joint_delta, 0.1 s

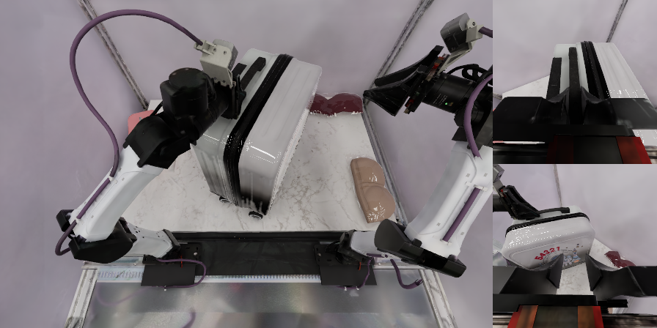R joints -26 80 121 -60 -73 -16, 276 -257 516, 66 75 -9, 75 -66 -2, 48. L joints -48 81 107 -35 -20 -3, 310 48 476, 88 -46 -14, -46 -89 1, 22. Camera -113 13 856, 50 3 -87, 1 -100 -3

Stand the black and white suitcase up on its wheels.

R500500500500500500501 L565472483570693541478
